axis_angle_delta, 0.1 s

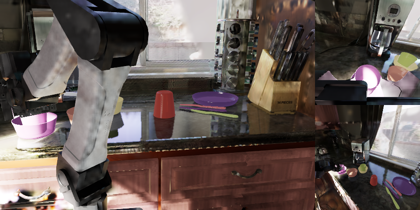R 309 186 72, 95 24 -22, 27 -96 10, 73. Camera -456 -73 298, 96 -11 -27, -12 -99 0

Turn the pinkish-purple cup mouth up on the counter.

position: -1.6 -0.5 1.3; rotation: 0.44 -0.62 -0.65 0.3; gripper: 7.4
